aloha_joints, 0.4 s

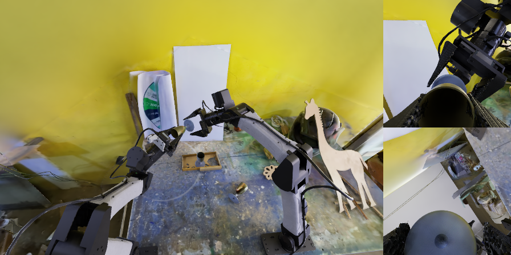R joints 27 120 121 -42 -45 88, 425 48 300, 14 88 -46, -57 -31 -76, 73. L joints -16 85 39 62 33 7, 372 102 326, 61 -75 24, -70 -66 -27, 41. Camera -59 71 810, 68 -5 -73, -9 -100 -2
[-0.285, 1.480, 0.684, 1.086, 0.568, 0.128, 0.44, 0.478, 2.092, 2.112, -0.736, -0.792, 1.542, 0.78]

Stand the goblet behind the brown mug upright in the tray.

[-0.284, 1.475, 0.686, 1.065, 0.571, 0.131, 0.37, 0.478, 2.093, 2.113, -0.735, -0.792, 1.541, 1.00]
